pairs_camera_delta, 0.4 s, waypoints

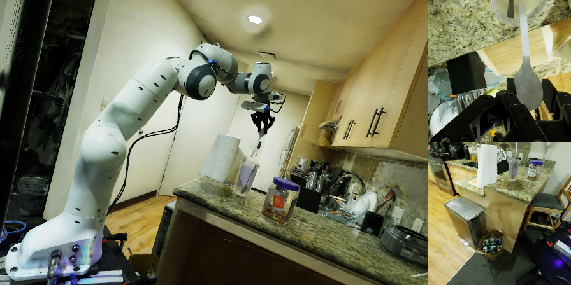R 256 -60 1211, 10 88 46, -69 -27 67, 35. Camera 330, 29 -95 -8

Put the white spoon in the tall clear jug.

position x=-41 y=+120 z=+6 rotation rx=+0.0 ry=+0.0 rz=+0.0 grip=-34
